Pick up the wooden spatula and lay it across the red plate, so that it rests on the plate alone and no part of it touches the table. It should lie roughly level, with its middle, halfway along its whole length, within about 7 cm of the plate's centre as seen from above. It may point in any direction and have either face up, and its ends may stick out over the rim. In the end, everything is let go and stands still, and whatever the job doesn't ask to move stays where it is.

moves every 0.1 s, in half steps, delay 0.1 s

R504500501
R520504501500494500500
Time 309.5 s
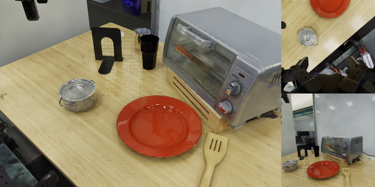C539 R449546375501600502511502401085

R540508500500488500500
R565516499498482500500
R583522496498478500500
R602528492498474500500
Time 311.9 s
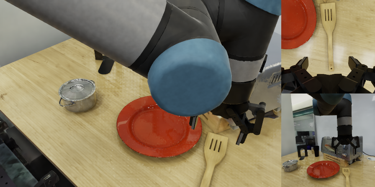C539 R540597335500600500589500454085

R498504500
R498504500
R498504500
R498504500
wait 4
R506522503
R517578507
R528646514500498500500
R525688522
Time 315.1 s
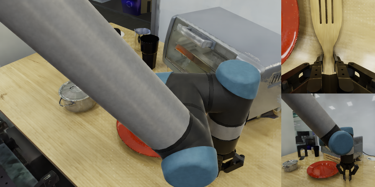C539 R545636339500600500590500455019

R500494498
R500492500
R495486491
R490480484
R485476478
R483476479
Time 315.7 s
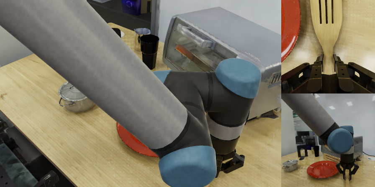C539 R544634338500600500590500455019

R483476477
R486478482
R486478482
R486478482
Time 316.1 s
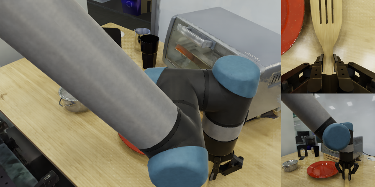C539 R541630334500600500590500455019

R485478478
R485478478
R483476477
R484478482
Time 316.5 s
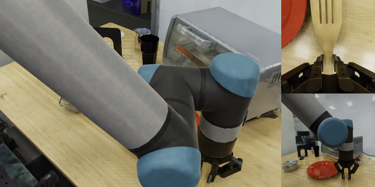C539 R539627331500600500590500455019

R492486489
R496494497
hold
hold
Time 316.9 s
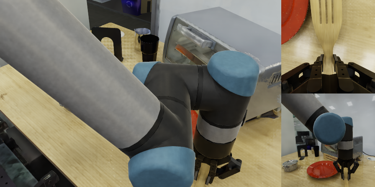C539 R537625328500600500590500455019

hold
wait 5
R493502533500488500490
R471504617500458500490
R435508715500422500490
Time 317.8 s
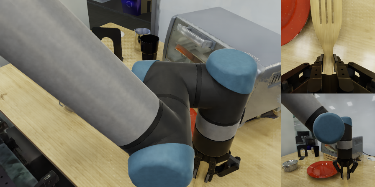C539 R536625332500600500592500460019

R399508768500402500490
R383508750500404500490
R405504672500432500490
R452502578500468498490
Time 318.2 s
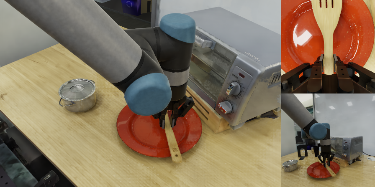C539 R518626375499600500599501515018

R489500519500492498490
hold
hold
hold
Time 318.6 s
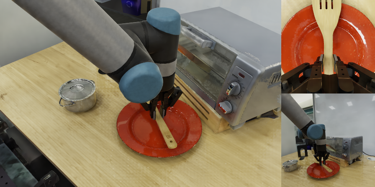C539 R514627381500600500597500523019

hold
R503500494
R504500486504500501490
R505502482
R505502482506500503490
R504502486
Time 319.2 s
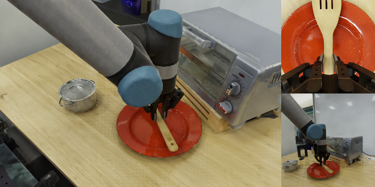C539 R515627379499600502597500524019

R502502486506500503490
R502502488
R502500486504500501490
R504500488504500501490
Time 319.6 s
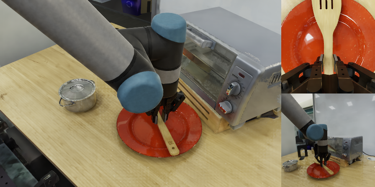C539 R515627377498600505597501524019

R503500490
R503502492
R501502492
R499502492502500500490
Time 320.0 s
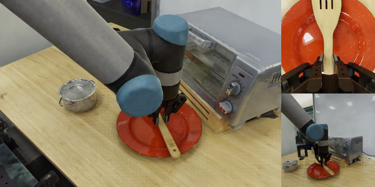C539 R516627376498600506597500524019

R499502492
R501500494504500501490
R503500494
R501502496
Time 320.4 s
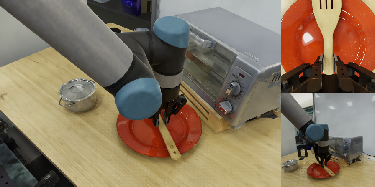C539 R516627375498600508597500524019

R500506498
R498506498
R500508498
R498508498
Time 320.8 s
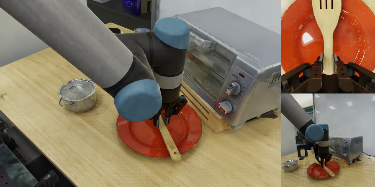C539 R516627374498600508597500524019

R500510500
R500510500
R500510500
R500506500
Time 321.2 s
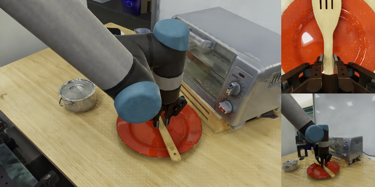C539 R516628374498600508597500524019

R500506500
R498506500
R498506500
R500502500
hold
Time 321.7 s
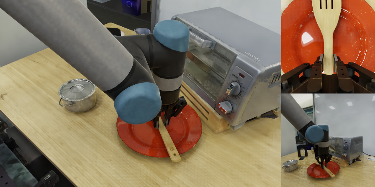C539 R516629374498600508597500524019

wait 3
R500500500500500502540
R500500500500500502540
R500500500500500500540
R500498500500500500540
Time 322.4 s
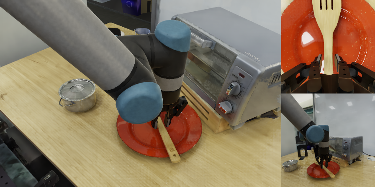C539 R516629374497600508597501524034

R500494498500500500540
R500488498500500500534
R500478500500500498523
R500468500500500500512
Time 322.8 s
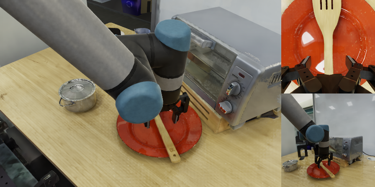C539 R516628374497600508597501524078

R500462500
R502462500
R502462500
R502462500
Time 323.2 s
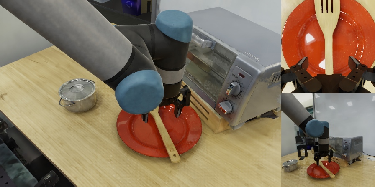C539 R516623374496600508597502524085

R502460500
R502468500
R502480500
R502490500
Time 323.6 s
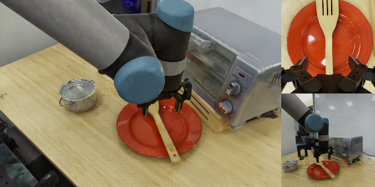C539 R516618374496600508597502524085

R504492501
R504494501
R502496500
hold
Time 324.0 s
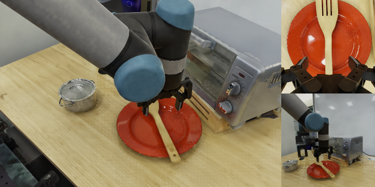C539 R516617374497600508597501524085

hold
hold
hold
hold
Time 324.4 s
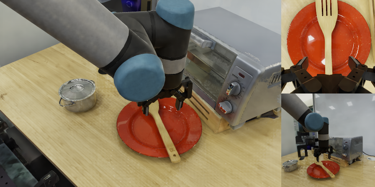C539 R516617374497600508597501524085

hold
hold
hold
hold
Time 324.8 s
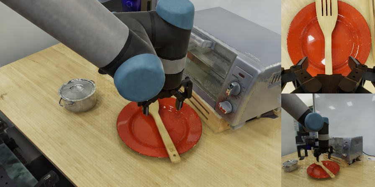C539 R516617374497600508597501524085

hold
hold
hold
hold
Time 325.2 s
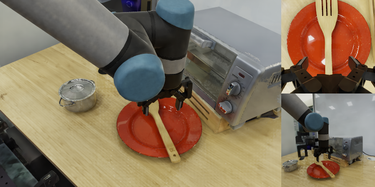C539 R516617374497600508597501524085

done
